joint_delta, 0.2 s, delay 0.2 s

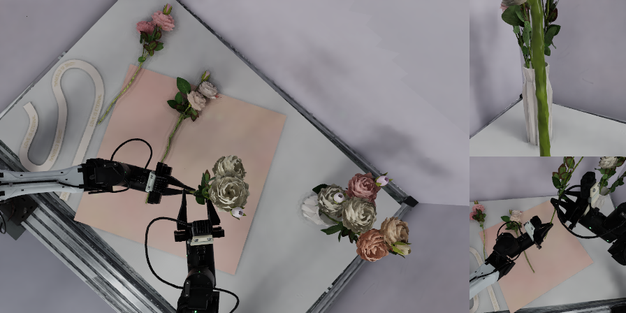R joints 37 92 83 14 -8 10, 402 -64 442, 70 71 7, -71 69 16, 44. L joints -43 112 77 38 20 -2, 390 -39 293, 46 -89 3, -89 -46 -2, 4. Camera 460 -122 1350, 6 5 -100, 66 -75 0

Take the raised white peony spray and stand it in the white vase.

R500501500492501500499 L500500500500500500496
